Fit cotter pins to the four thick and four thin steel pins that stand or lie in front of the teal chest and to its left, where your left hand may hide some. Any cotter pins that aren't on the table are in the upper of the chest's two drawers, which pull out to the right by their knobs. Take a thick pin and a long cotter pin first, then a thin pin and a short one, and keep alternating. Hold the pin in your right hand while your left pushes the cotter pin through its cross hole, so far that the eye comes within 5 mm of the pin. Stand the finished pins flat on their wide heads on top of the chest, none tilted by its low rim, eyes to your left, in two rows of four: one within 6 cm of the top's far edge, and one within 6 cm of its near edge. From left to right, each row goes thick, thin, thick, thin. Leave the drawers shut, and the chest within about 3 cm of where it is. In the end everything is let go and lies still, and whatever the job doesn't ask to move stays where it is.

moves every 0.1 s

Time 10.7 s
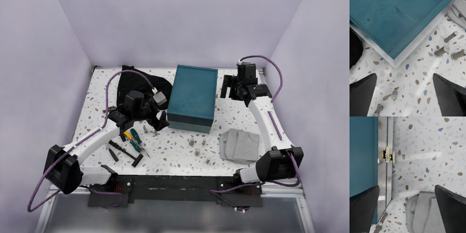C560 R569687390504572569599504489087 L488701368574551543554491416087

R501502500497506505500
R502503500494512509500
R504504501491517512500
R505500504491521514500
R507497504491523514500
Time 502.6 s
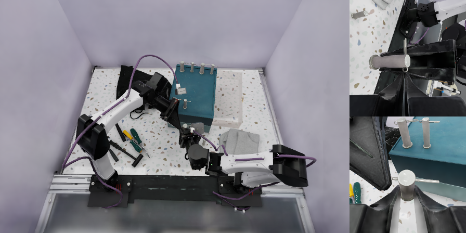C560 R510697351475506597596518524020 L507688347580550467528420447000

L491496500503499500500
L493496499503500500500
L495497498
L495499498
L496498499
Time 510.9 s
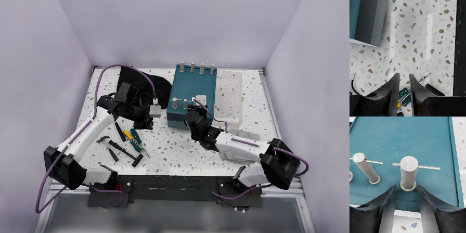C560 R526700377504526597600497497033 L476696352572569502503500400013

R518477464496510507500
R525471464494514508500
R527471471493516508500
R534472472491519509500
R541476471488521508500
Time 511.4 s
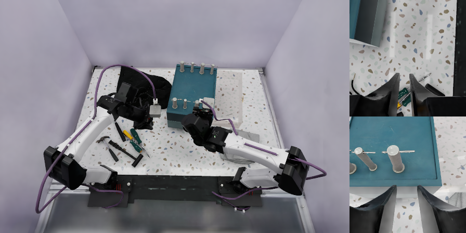C560 R531691365513534593599505484033 L476696352572569502503500400013

R548479476485523508479
R551482482485524508479
R552494494483524507485
R550504503481523507500
R543510513481521508500
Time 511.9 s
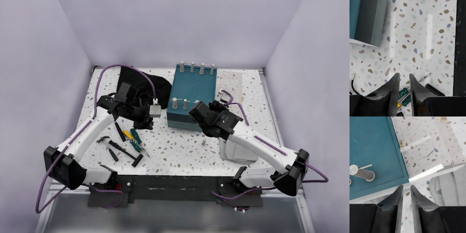C560 R548685364535551579589508456013 L476696352572569502503500400013

R535511519482519509500
R521509516487513509500
R517510519488512509500
R517511522488513510500
R515507520491511509500
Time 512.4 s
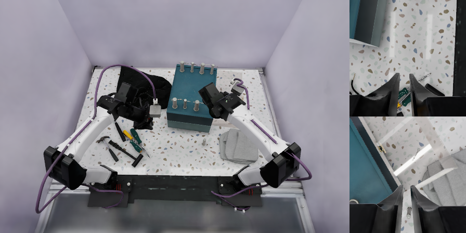C560 R559691372546566560577505436013 L476696352572570502503500400013

R516511520490513509500
R514514517489514509500
R516516520488518510500
R519521519487521509500
R517526511486522510500
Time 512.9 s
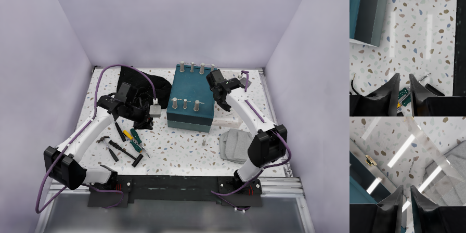C560 R566700381551577539562498422013 L476696352572570502503500400013

R514526507486522510500
R512525502488521509500
R510523499490519508500
R507519496492516507500
R505512497495514507500
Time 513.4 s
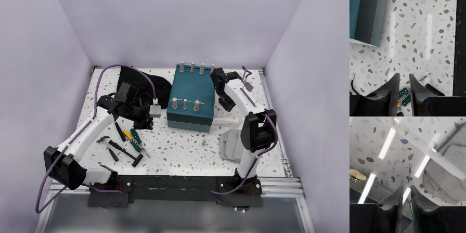C560 R570711383551584516545489412013 L476696352572570502503500400013

R504508498497511506500
R503505498499509505500
R503504497499507504500
R503506497499507503500
R504508496498506502500
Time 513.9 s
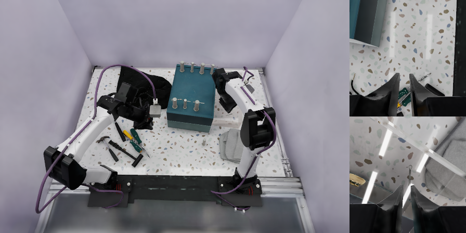C560 R570714383549586512540489409013 L476696352572570502503500400013

R505511494497506502500
R504511494497506502500
R504508496497506502500
R503504497498505502500
R503503497499504502500
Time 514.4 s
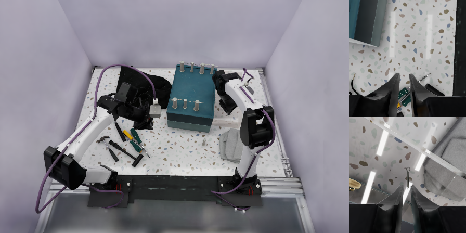C560 R571717382549587508538487408013 L476696352572570502503500400013

R503500497499504502500
R503500497499504502500
R503499497499503501500
R501499498
hold
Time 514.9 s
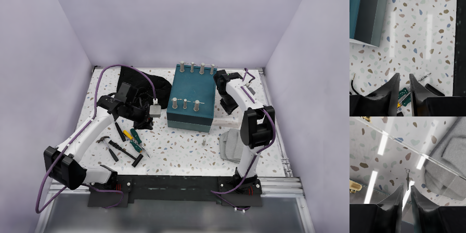C560 R571717382548587507535488407013 L476696352572570502503500400013

hold
hold
hold
hold
hold
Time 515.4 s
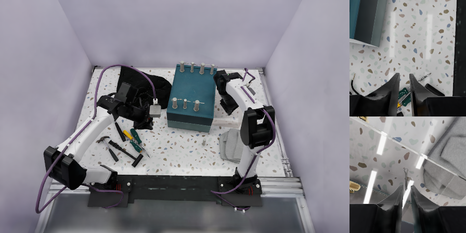C560 R571717382548587506535487407013 L476696352572570502503500400013

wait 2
R501501502501501500500
R501504502
R501506502
R501508502
R499512501
R496516499
R496516498
R497513498
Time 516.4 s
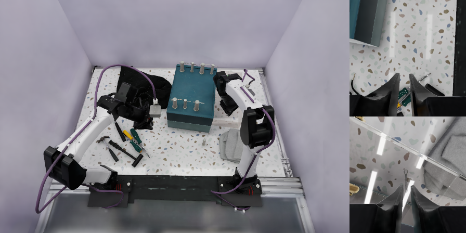C560 R571719381548587506534487407013 L476696352572570502503500400013

R498509499
R499507499
R499507498
R499507498
R499506498
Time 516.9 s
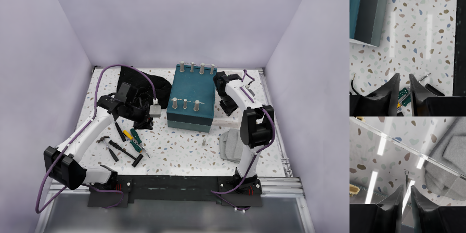C560 R571720382548587506533488407013 L476696352572570502503500400013

R499506498
R499506498
R499506498
R499506498
R499506498
R499506498499499500487
R499506498499499500487
R499506497499499500494
R500505495
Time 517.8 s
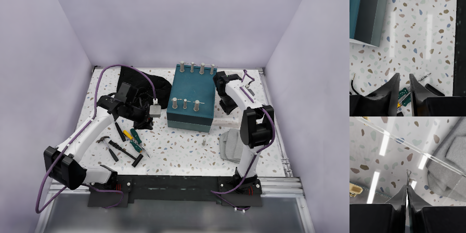C560 R571720383548587508533490406003 L476696352572570502503500400013

R500505494
R499505494
R502500495497500500498
R504496495497500500498
R502482494498497499498
R498468493500493498498
R492452488500485496498
R488439485503479495498
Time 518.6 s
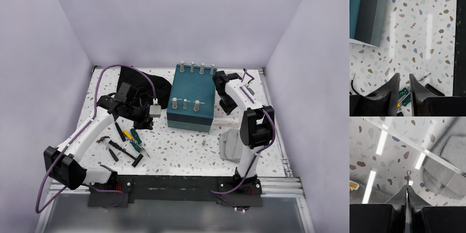C560 R570716381548587508539487409003 L476696352572570502503500400013

R484433480504474494498
R485433476504472493498
R487440475503472492498
R488447475502472491498
R487456474502472491498
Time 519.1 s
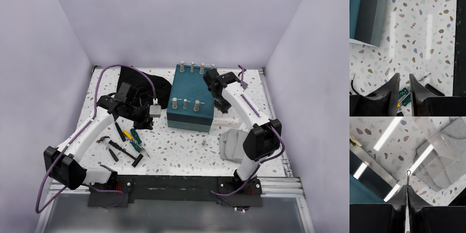C560 R560698372546585526566487426003 L476696352572569502503500400013

R486460474504472492498
R484468474504472493498
R484476473504472494498
R482490472503472494498
R480499473503473496498
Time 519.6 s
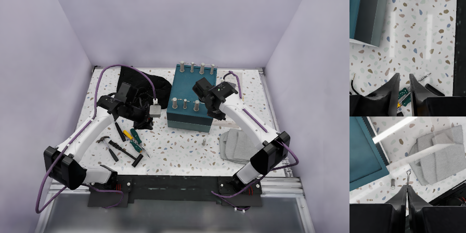C560 R551692361538583541587483454003 L476696352572569502503500400013

R476506476504473498498
R474509480505475500498
R479506488505481501498
R478510490505482503498
R476514490504483504498
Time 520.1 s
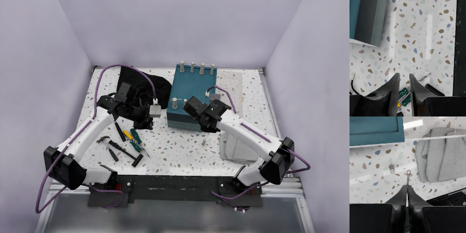C560 R542699351527582550596480480003 L476696352572569502503500400013

R476517487504483504498
R471518486503481505498
R468520486503481506498
R469519487502482507498
R466520486501481507498
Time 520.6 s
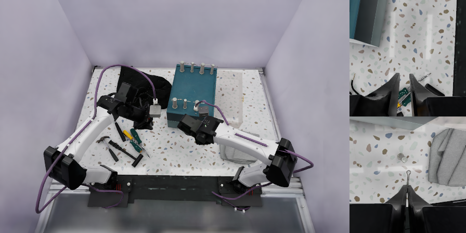C560 R535711343516583553598480502003 L476696352572569502503500400013

R464519486501480508498
R465516487501481508498
R464517487500480507498
R461517487500479507498
R464515489500481506498
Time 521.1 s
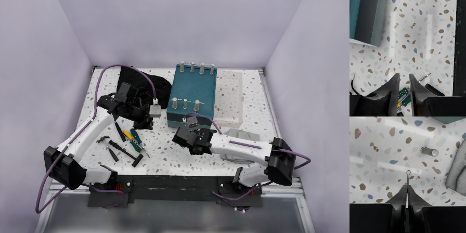C560 R525720337501585553595484525003 L476696352572569502503500400013

R462518487499480505498
R460519486498479504498
R465516489498481504498
R462516488497479503498
R460515488497478503498
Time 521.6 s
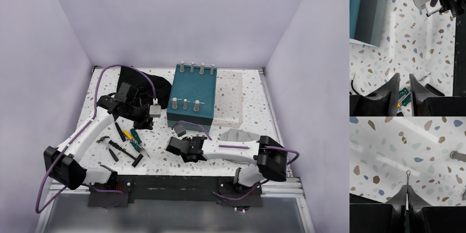C560 R515728332490587548588485546002 L476696352572569502503500400013

R464511490498481503498
R465510489499481503498
R467506492500482504498
R468506493500483505498
R470506494500485504498
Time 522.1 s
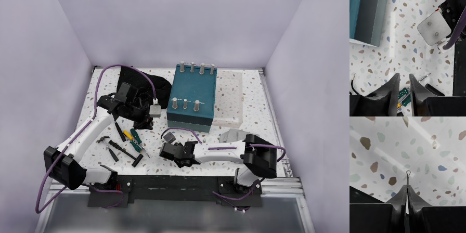C560 R507735328482589542577486563002 L476696352572569502503500400013

R476501497500489505498
R480501498500490505498
R482501499501490505498
R483503499501490504498
R485505498501490503498
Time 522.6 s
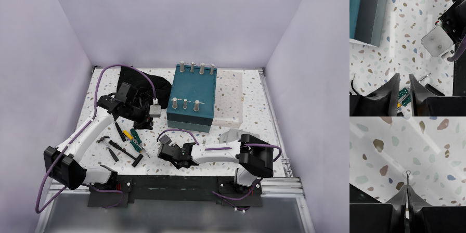C560 R503737327478589540571487570002 L476696352572569502503500400013

R485506498501490503498
R485505498502490504498
R486503499502492504498
R487500499501494504498
R488497500501496504498
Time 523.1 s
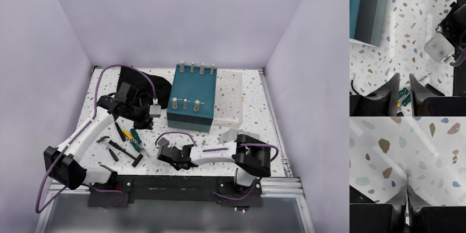C560 R502740326475589539566486574002 L476696352572569502503500400013

R489496500501496504498
R490496500501497504498
R490496500501497504498
R492497500500497503498
R494497500
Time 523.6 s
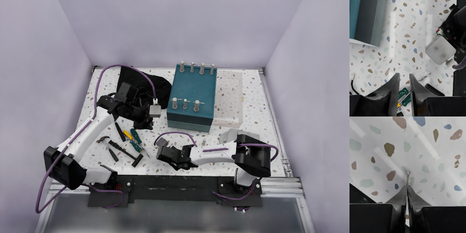C560 R500740326472588539564487576002 L476696352572569502503500400013

R497498500
R498498501
R499498501
R499498501
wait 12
R499503500
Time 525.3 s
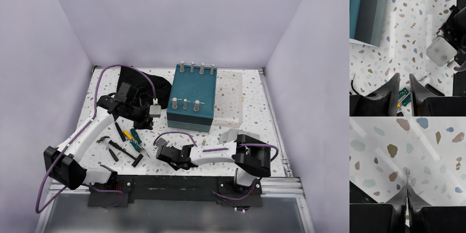C560 R499740326471588538563488577002 L476696352572569502503500400013

R500507500501501501498
R500509500
R500511501
R503511501
R505512500
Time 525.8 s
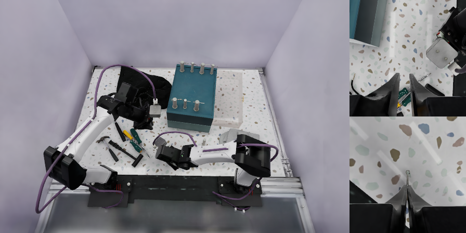C560 R497739327468587539564489576002 L476696352572569502503500400013

R507512500
R507512500500501497498
R508513499500501497516
R508512499500501497516
R507511499500501497514
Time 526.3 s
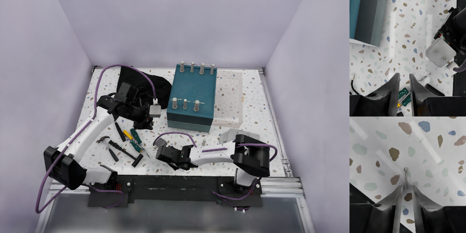C560 R498741326470587538563489576017 L476696352572569502503500400013

R504506500
R501502501
hold
hold
hold
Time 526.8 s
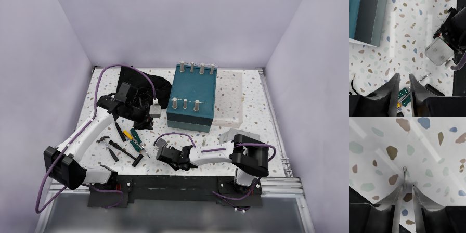C560 R499742326471588538564488576017 L476696352572569502503500400013

hold
R501497500
R501495500
R500492500
R500489500
R505479500503504503500
R509469501506507505500
R518464504510512509510
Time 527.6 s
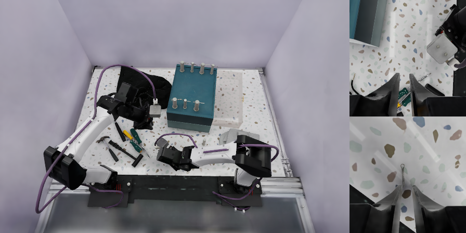C560 R500738326470586542567487573019 L476696352572569502503500400013

R525464507513515512510
R533472510515518511507 L507507494499505499500
R534476512516519511500 L515515488499511497500
R530478513516519510500 L520525480498516497500
R528479513516518510500 L524535474498520496500
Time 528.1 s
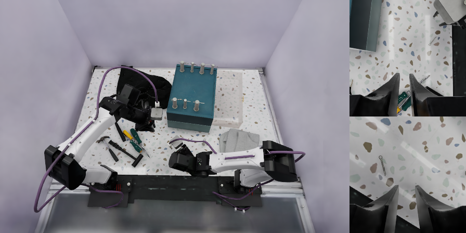C560 R510730328469572562580485558027 L479699349573568496495500400013

R521481513513516508500 L520535477498517497500
R521483512513515507500 L520536479498517497500
R521484513513516507500 L521537480499517497500
R521485511512515506500 L521537480499517498500
R522487512512515506500 L521541478499518498500
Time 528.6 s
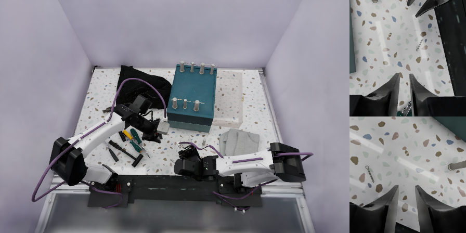C560 R516726330474560576590486542027 L485711340571567479475497403013

R523489514513515506500 L521540478500518498500
R524492514513515505500 L520539479500517498500
R526495515514515506500 L521539477500518497500
R526498516514516507500 L523538476500518497500
R525500515514514507500 L521535477500517496500
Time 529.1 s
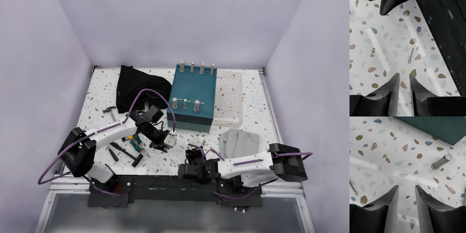C560 R524727334484548586596486525027 L493724333566567465455497411013

R525504518515515509500 L521536477500517496500
R525507520517516510500 L520536478500517495500
R520506518515513509500 L515530482499514495500
R517506517514512508500 L509527485498512495500
R513503517514511509500 L503522490498509496500
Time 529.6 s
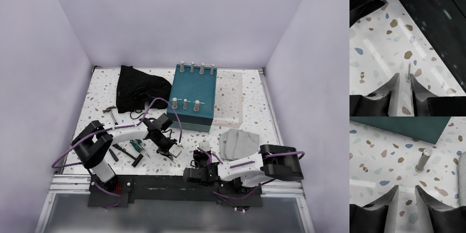C560 R532732338493534594599490511027 L499734328562565455441500419013

R514504517513512509500 L501521491498508496500
R514504515512511507500 L499521490497507498500
R509501514511509507500 L498516490497505499500
R506500513511508506500 L497512491497504499500
R506500512510507505500 L496509491497503500500
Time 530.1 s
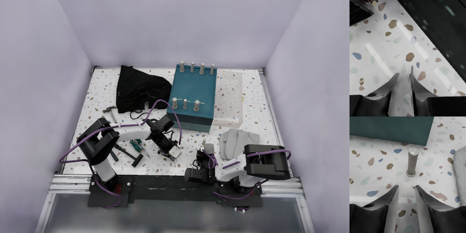C560 R536737341500523597600495501027 L501737327561563452437502422013

R505499511509506504500 L496508490497503500500
R505498510508506504500 L495509490497502501500
R505498510508505503500 L495509491496502501500
R504497509507505502500 L495508491497502501500
R504496507506504500500 L497505494
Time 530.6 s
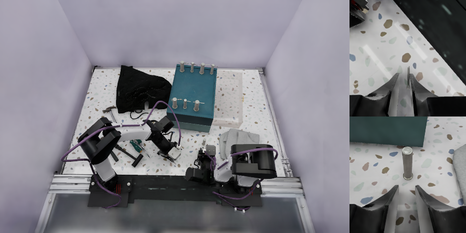C560 R538739343503517599600500497027 L500739326560562450436501423013

R501493505504503500500 L498502496
R502493504503503499500
R504495504503503498500
R504495504502503498500
R503496503502502498500
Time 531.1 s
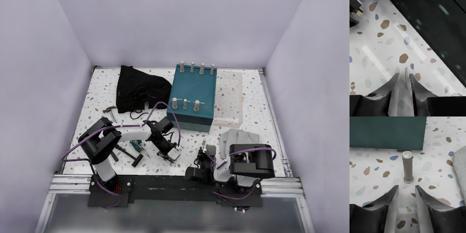C560 R538738344504514599600501495027 L499739325560562449435500424013

R502497502
R500498501
hold
hold
hold
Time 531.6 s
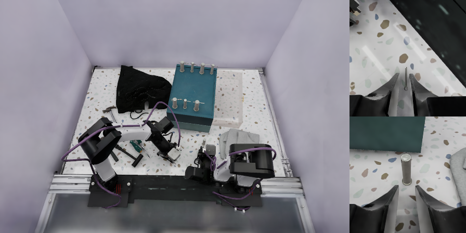C560 R538738345505513599600499495027 L499739325560562449435500424013

hold
R500501505 L497500503
R500502509 L493501506500501500500
R501504513 L491502507500502500500
R496504514 L491503507499503500500
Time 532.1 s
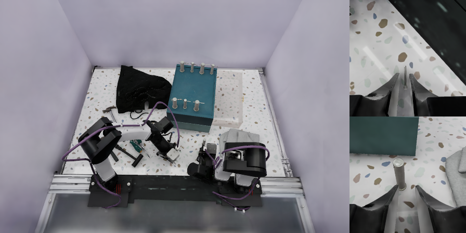C560 R541738348509512599600497491027 L498740325559562448434501425013

R490501513498496503500 L492505507
R487499512498495505500 L495505507500502500500
R487498508499494505500 L499505507
R489500503499494503500 L500507507
R490502500498494502500 L500507507
